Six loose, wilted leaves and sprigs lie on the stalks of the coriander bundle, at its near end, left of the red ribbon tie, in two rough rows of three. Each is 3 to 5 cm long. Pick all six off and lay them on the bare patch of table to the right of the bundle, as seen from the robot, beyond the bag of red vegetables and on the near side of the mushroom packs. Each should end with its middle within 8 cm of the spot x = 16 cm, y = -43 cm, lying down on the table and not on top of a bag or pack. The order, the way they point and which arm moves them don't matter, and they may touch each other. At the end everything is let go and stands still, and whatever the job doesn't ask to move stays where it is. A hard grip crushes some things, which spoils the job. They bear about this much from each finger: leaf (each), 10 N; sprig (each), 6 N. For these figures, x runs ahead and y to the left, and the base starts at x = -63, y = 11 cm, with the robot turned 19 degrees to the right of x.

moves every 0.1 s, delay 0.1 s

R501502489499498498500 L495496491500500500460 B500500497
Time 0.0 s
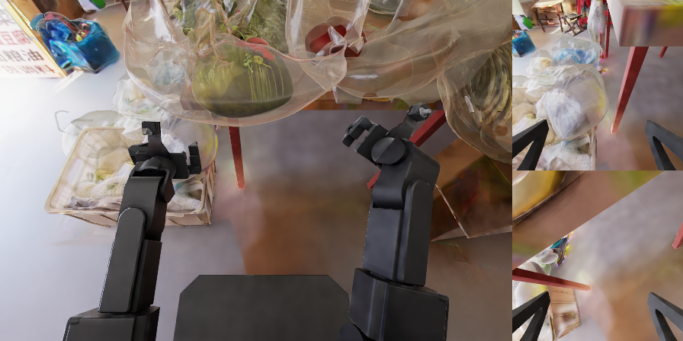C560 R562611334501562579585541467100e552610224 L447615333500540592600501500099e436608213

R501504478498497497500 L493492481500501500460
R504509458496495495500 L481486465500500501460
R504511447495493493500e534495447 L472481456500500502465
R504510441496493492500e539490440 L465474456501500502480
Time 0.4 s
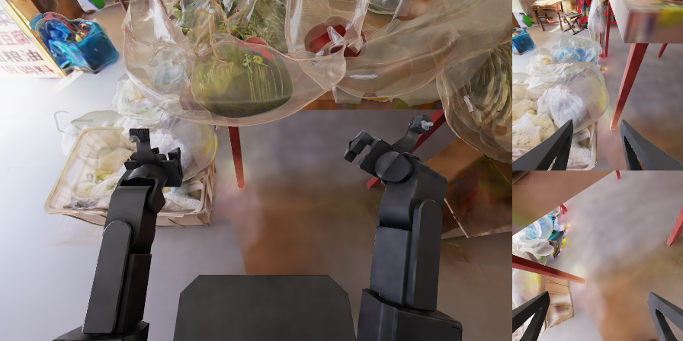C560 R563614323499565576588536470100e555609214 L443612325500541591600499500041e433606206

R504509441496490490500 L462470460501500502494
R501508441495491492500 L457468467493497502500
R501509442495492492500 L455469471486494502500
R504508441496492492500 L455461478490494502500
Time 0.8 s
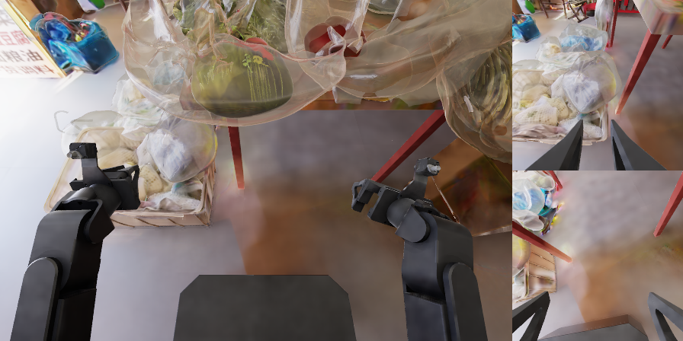C560 R564619299499571571595523479100e567602189 L427605309498551586600498503027e422599193

R503510440495492492500 L455462479492495501500
R504511440494492492500 L453464478492495502500
R504511441494492492500 L453467477491495503500
R506510443495492491500 L456470477491496503500
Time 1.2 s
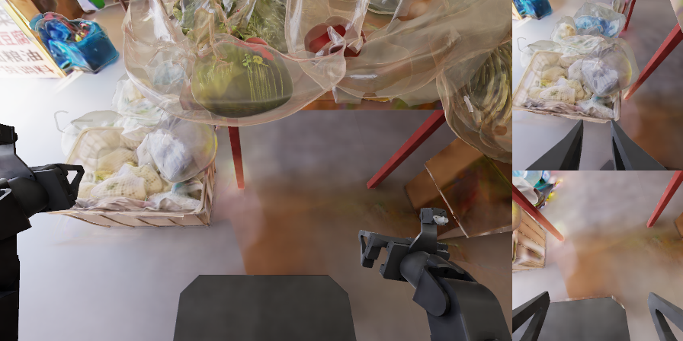C560 R564624276498575566599512490100e573588166 L408592301493564577599497512027e409592192

R505510445494493492500 L458471479491496502500
R504508459495495494500 L468479484493497502500
R503505474497496496500 L477484490496498503500e472470491
R502501490499498497500 L490496493497499501500e481478491
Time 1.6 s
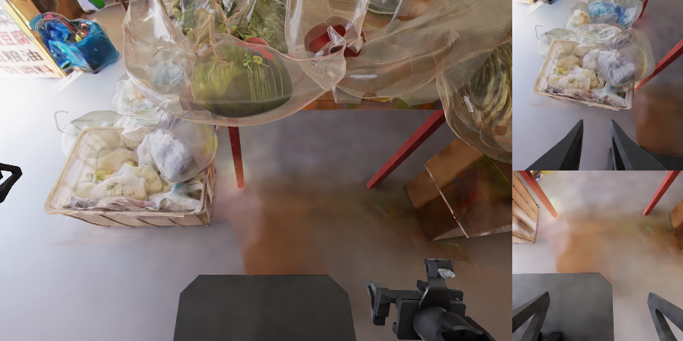C560 R565628256499579561600503498100e576573152 L394582294489571569598498518027e397583191

R502500497 L496500495497501503500
L501500498
L502501498
L502501498
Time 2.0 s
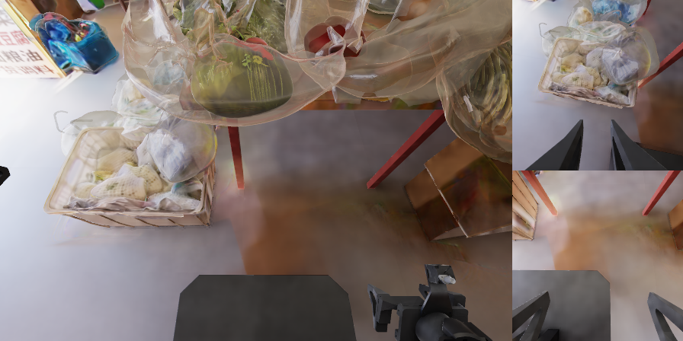C560 R566628255499580560600501500100e577571151 L391581293487573568598500518027e393578189

L502501498
L501501498
L501501498
hold
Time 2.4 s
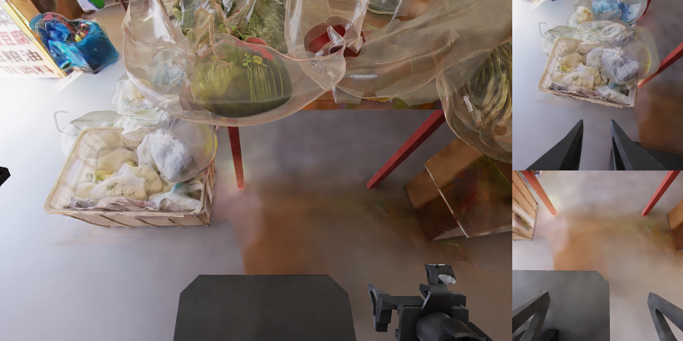C560 R566628255500580561600501500100e577571151 L391582293487573567598500518027e393578189

R500493500e500492499 L501493499e501493499
R500486500e500485500 L501486500e501486500
R501479500e500479499 L500479500e500480500
R501474499e500473499 L501474500e500474500
R500470500e500469500 L500469500e500470500
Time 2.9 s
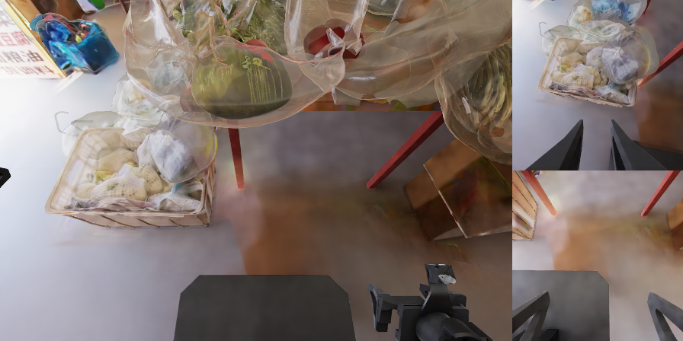C560 R572627258500580561600500500100e584570153 L398580295488573567598500518027e399577191

R500466499e500465500 L500465500e500466500
R500463500e500462500 L500462501e500462500
R500462500e499459500 L500460502e502459499
R501462501e499456501 L499458502e503456499
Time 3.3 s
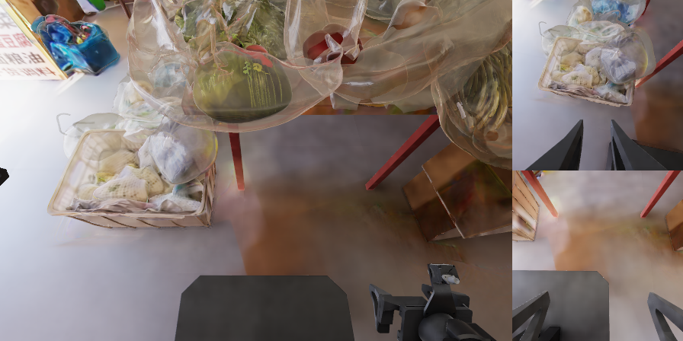C560 R566624260499580560600500501100e579569156 L393579296488574566598499520027e393576193

R501461501e500453502 L499458502e506455498
R501461501e499449502 L499459502e509454497
R501462500e499446503 L500459503e511452496
R501462500e498443503 L499458503e514450495
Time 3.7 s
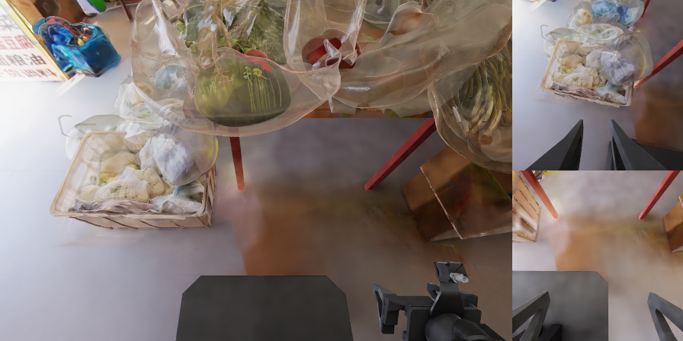C560 R569621254501580560600500499100e580569149 L396576292489574567598499518027e393575190

R501462500e498440504 L500458503e517449494
R501469501e497445505 L499465503e520455493
R501476501e497449505 L500472503e524461492
R501474500e496445505 L499470502e524458491
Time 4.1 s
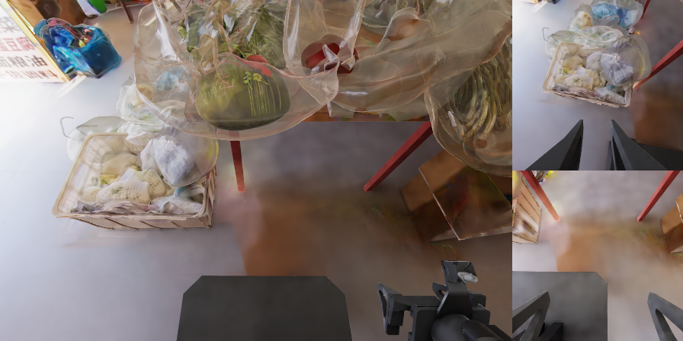C560 R567618254501579561600500499100e579568148 L394573292488574567598499518027e388573191

R500477499e496448505 L499472502e523460492
R500472500e496444505 L499468502e524457492
R501476500e496447505 L499471502e524459492
R500472500e496443505 L499467502e524456491
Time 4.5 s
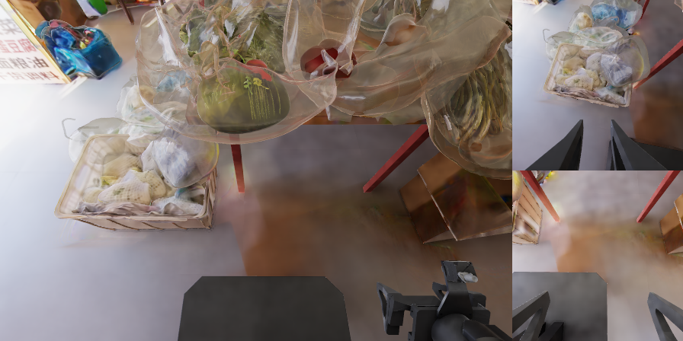C560 R568620259500579561600500500100e581570154 L394575295488574566598499519027e390574194

R501475500e496446505 L499470502e524459491
R501478500e496449505 L499474502e525462491
R501474500e496445505 L499471502e524458491
R501477499e496448505 L499473502e523460492
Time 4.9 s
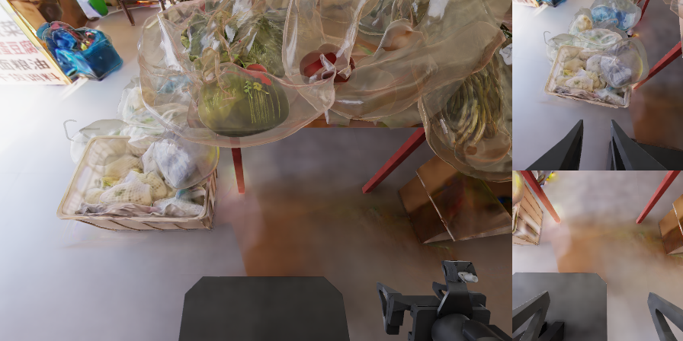C561 R570617255500579561600500500100e583568149 L397572291488573567598500518027e392572190

R501472500e496444505 L499469502e524456492
R501475500e496447505 L499472502e524459492
R501472500e496443505 L499468502e524456491
R500475500e496446505 L499472502e524459491
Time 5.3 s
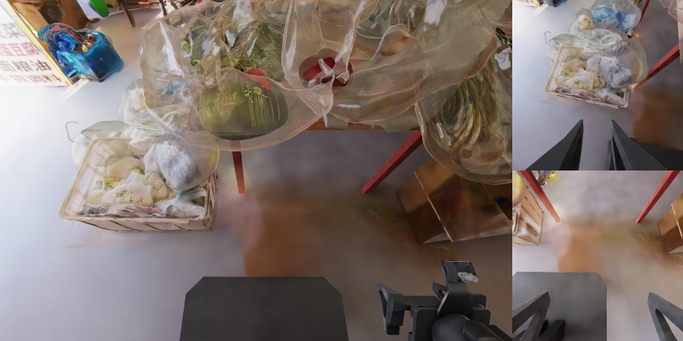C560 R568619256500579561600500500100e581569150 L395574293488574567598499518027e390573192

R500478500e496449505 L499475502e524462491
R500474500e496445505 L499471502e524458491
R501476499e496448505 L499473501e523460492
R500472500e496444505 L499470502e524456492
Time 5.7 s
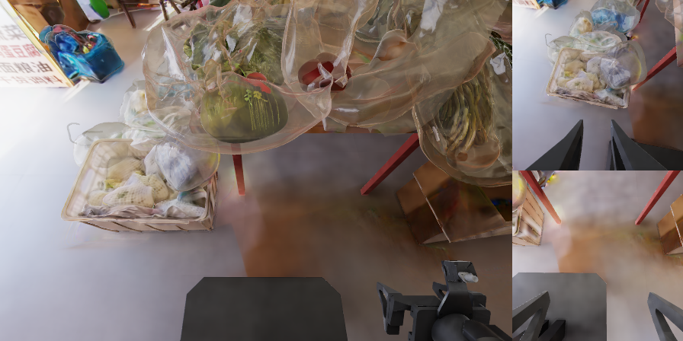C561 R568619255501579561600500498100e579569149 L395573295489573567599500516027e388573194

R500476499e496447505 L499472502e524459492
R500472500e496443505 L499469502e524456491
R500475499e496446505 L499472502e524459491
R500478500e496449505 L499475502e524462491
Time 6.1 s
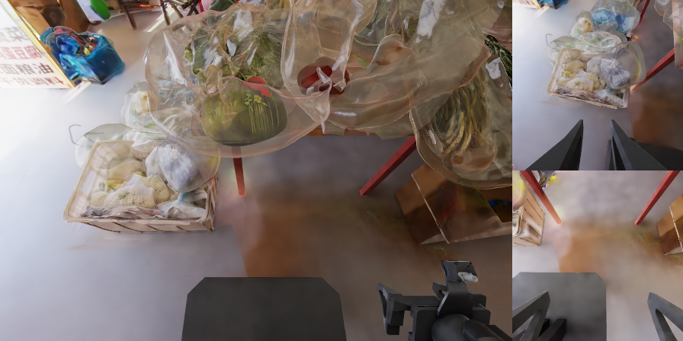C560 R569618257501579561600500499100e580568152 L395573295488573567598499518027e390572194

R500479500e496449505 L499475502e524462491
R500481499e496452505 L499478502e523464492
R501483499e496455505 L498480501e523467492
R501485499e496458505 L499483501e523470492
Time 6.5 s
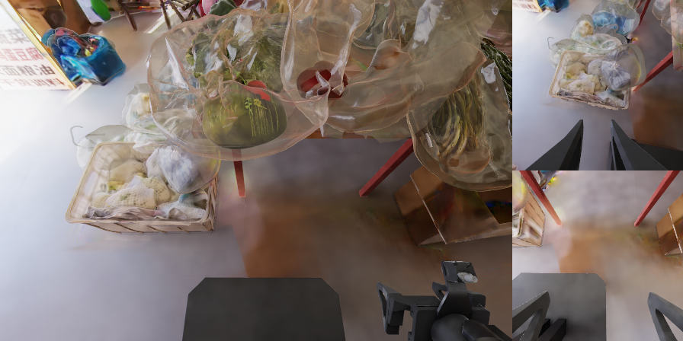C560 R570618258500579561600500500100e582568153 L396572296487573568598501518027e391573194

R501485500e496461505 L498484501e521471493
R500485500e496464505 L498485501e518471494
R500484501e497466505 L497486501e516472495
R499484501e497469504 L498485501e514474495
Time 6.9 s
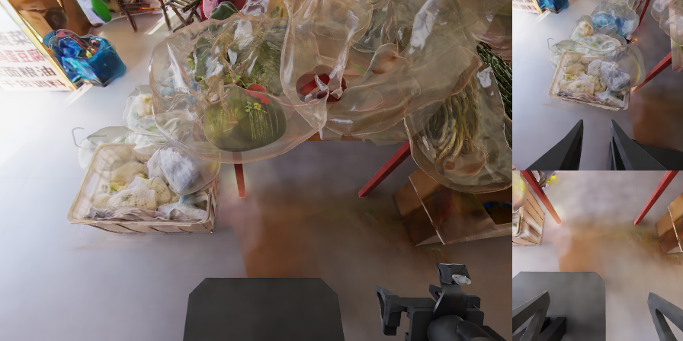C559 R567620256501580560600500498100e578566151 L393573296488572568599500517027e390573193

R499484501e497470503 L499485501e513475496
R499484501e497472503 L500484501e511477496
R499483501e497474502 L500483500e509478497
R499484499e497475501 L500483501e507479498
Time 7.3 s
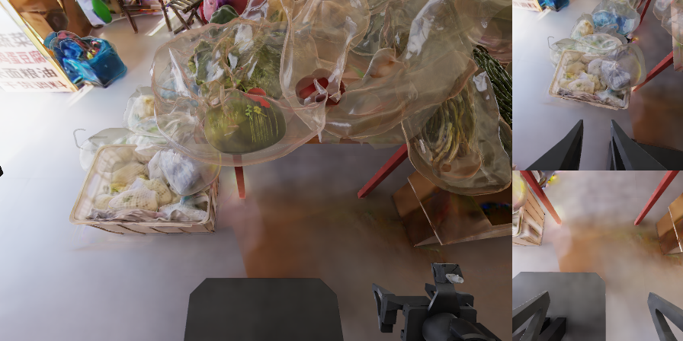C560 R569625255500580560600500500100e581570150 L394579291487573567598500519027e394577188

R499484499e498478500 L500483501e505480498
R500484500e499480500 L500484500e503481499
R500484501e499483500 L500484500e502483499
R501486501e499486500 L500487500e502486499
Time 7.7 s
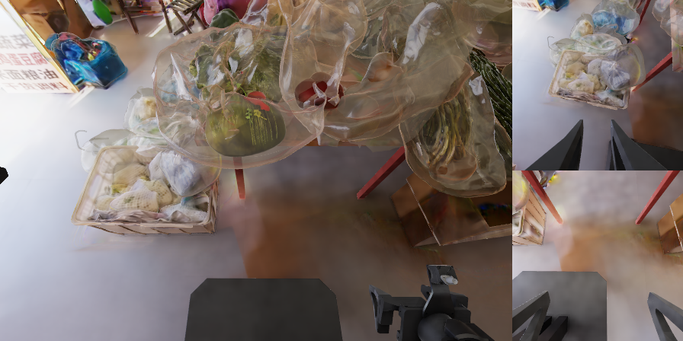C560 R570625256500580560600501499100e581569152 L396579295488573567598500518027e396576191

R501489501e499488500 L500489500e502490499
R501492501e499491500 L500493500
R501495501 L500495500
R501498501 L500498500
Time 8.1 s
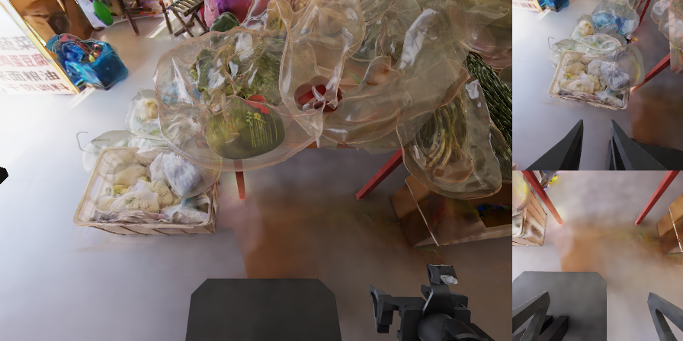C561 R574629259499580560600501500100e586572155 L400582296488573567598500519027e400579193

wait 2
B503496500
B505491500
B507487500
B509483500
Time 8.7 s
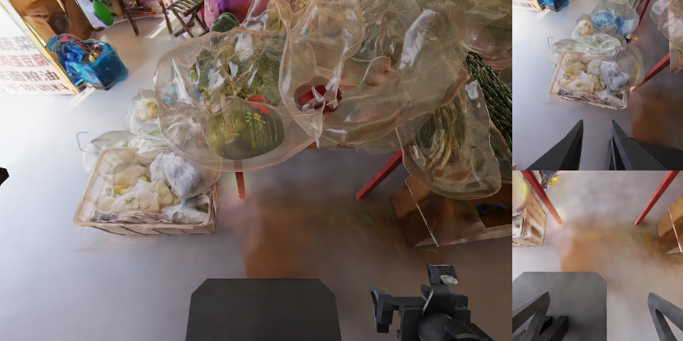C561 R574629259500580560600501500100e586572155 L400583297488573567598500518027e401580193

B509481500
B510481500
B510481500
B510481500
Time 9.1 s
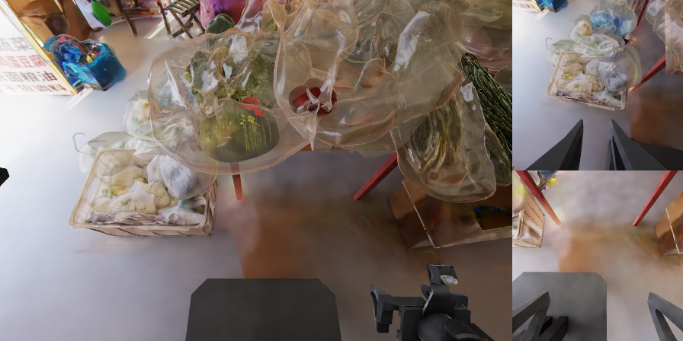C560 R569627259499580560600500500100e581571155 L394581295487573567598500519027e396578192

B510481500
B509481500
B509481500
B509481500
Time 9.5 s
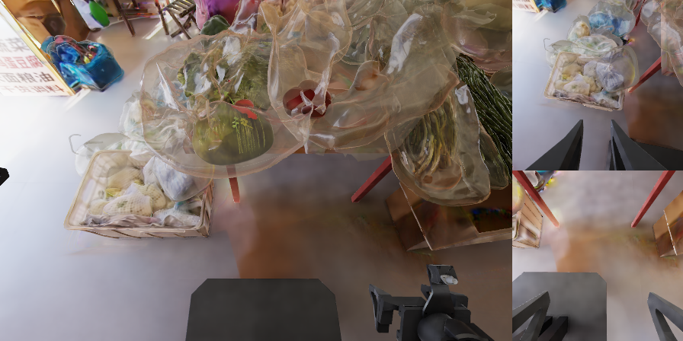C560 R570627257500580560600500500100e582571153 L396581294487573567598500518027e397578191

B510482500
B510482500
B510482500
B510481500
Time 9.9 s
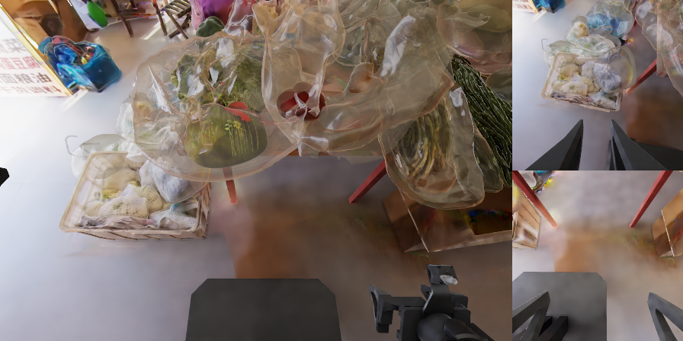C560 R571628258500580560600500500100e582572154 L397582296488573567598500518027e398579192

B510481500
B510481500
B510481500
B509481500
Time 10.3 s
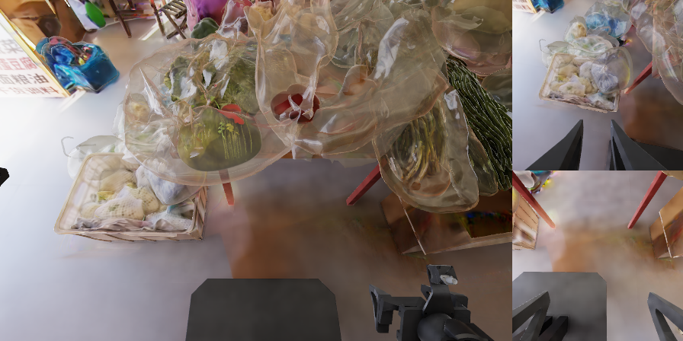C560 R568626255500580560600500499100e579570151 L394580294488573567598500518027e395577190

B509481500
B509481500
B510481500
B510481500
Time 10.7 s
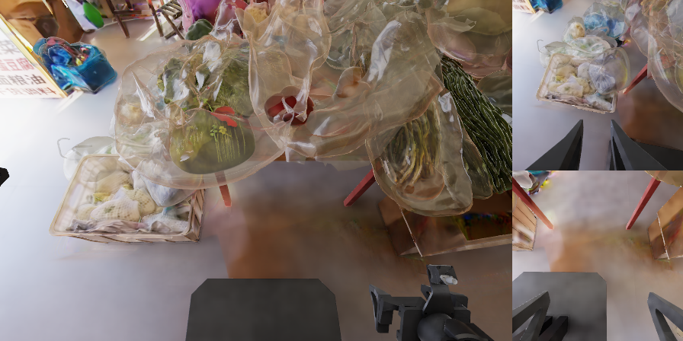C561 R569627254499580560600500500100e581570150 L395580291487573567598500519027e396578188

B510481500
B510481500
B510481500
B510482500
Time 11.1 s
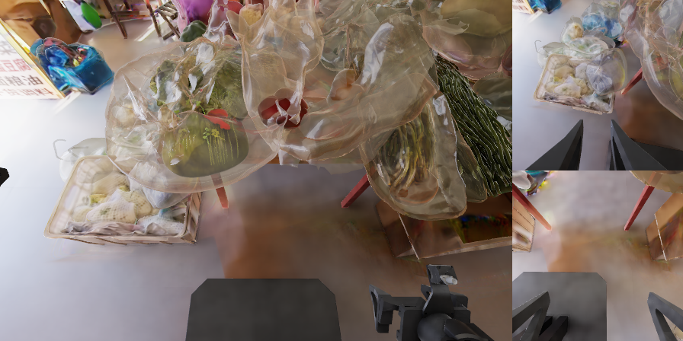C561 R569623252500580560600500500100e580567148 L395577290488573567598500518027e396574186

B509482500
B509482500
B509481500
B510481500
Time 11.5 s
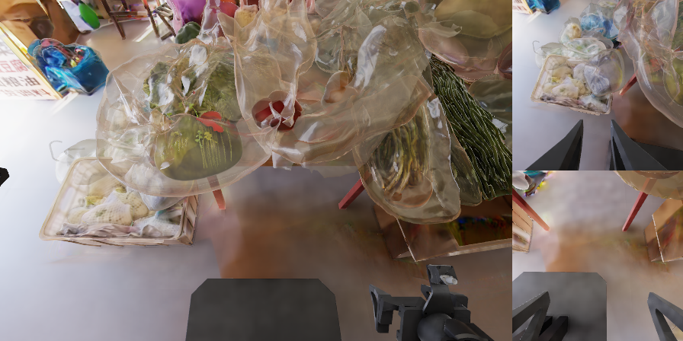C560 R570627255500580560600500500100e581571151 L396581293488573567598500518027e397578189

B510481500
B510481500
B510481500
B510481500
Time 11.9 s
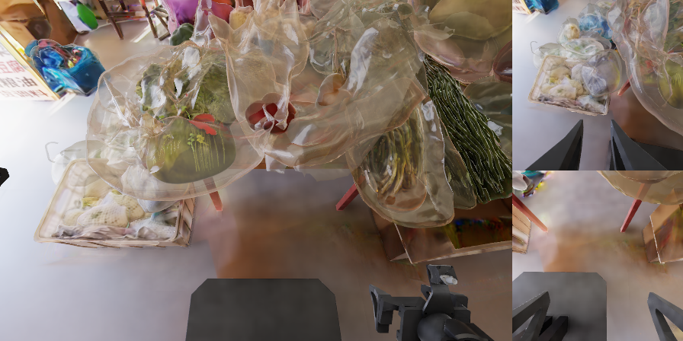C561 R570627255499580560600500501100e583571151 L396581291487573567598500519027e398578188

B510481500
B509481500
B509481500
B509481500
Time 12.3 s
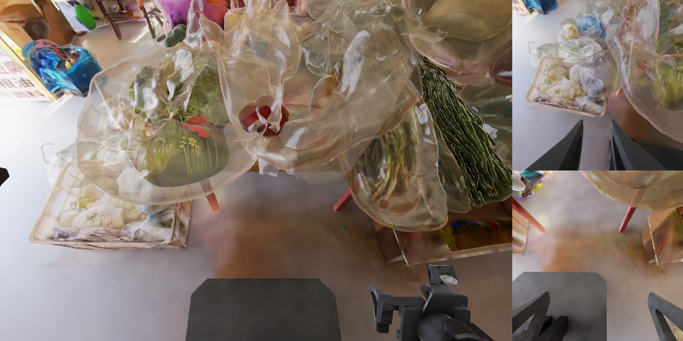C560 R571628256500580560600500499100e582571152 L397581294488573567598500518027e398578190

B510481500
B510481500
B510481500
B510481500
